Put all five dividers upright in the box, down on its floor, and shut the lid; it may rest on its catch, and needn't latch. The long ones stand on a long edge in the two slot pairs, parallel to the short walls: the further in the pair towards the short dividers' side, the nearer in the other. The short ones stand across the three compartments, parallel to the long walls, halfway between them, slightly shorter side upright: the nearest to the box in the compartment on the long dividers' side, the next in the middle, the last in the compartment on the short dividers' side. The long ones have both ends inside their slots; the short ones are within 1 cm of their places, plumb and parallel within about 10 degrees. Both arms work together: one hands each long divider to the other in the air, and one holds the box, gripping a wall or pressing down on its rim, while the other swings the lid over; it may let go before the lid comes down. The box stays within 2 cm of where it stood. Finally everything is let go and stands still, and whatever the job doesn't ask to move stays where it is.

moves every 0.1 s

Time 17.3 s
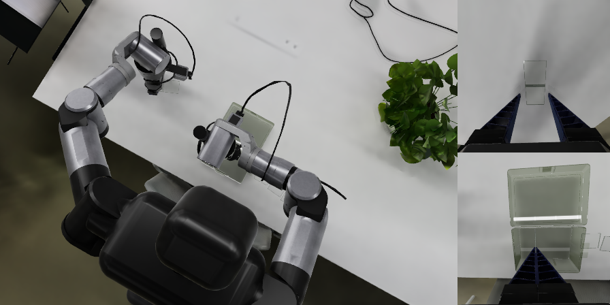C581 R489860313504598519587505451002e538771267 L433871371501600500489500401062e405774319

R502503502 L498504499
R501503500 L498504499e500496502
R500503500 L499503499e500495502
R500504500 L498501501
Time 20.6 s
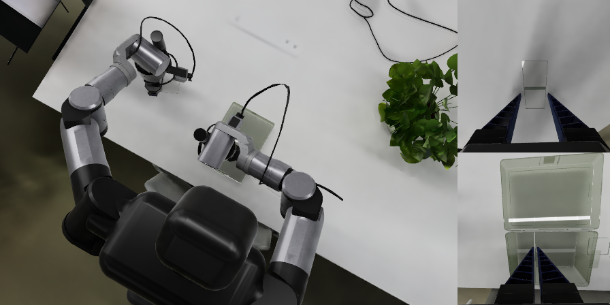C581 R489867313505598519587505451019e536774267 L432874371500600500489500401058e406773320

R500500500500500500522 L500502499500501500480
L500502498499501501484
L500502498499500501491
L500502499
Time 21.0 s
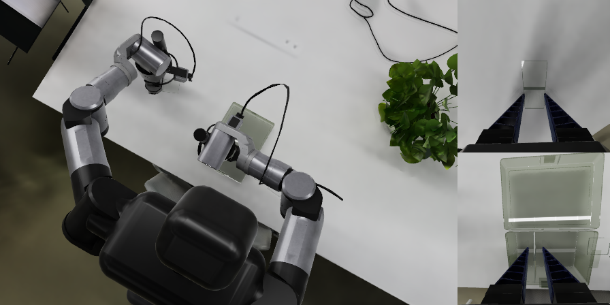C581 R489867313505598519587505451031e536774267 L432874371500600500489500401044e406773320

L500502499
L500501499
R500496500 L500488498500500500506
R500491500 L501474498
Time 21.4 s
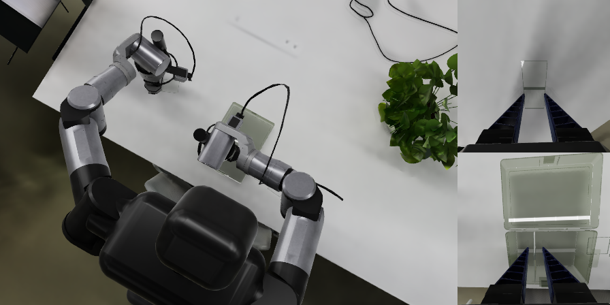C581 R489866313505598519587505451031e536773267 L431871370499600500490500401044e405772320

R500488500 L505466495498499498500
R500487500 L512465491496497497500
R499488500 L513466490495495497500
R499485500 L519474484492493495500
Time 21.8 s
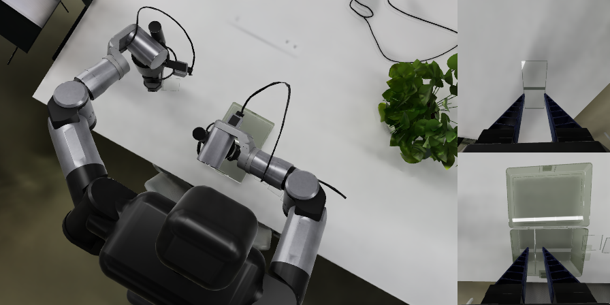C581 R489861313505598519587505451031e537771267 L435858366504600493496493400044e400766321

R500483500 L522480478490490493500
R500488501 L515489485493493495500
R500489500 L514494485493493496500
R501485499500500501500 L519495477490489494500
